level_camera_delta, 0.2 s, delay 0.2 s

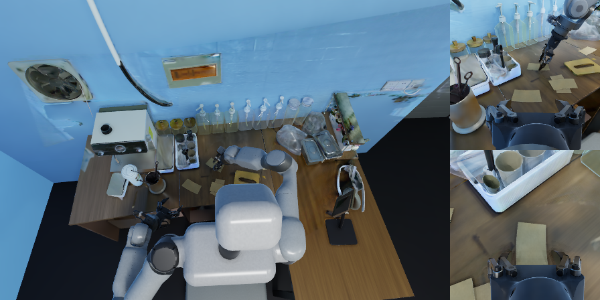R -44 1472 707, -34 91 22, 53 0 85, 79. L -258 1301 397, 38 57 73, 89 0 -46, 89. Camera 1485, 1 87 49, 100 -1 0

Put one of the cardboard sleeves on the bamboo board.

R500506501500500500501 L500500500
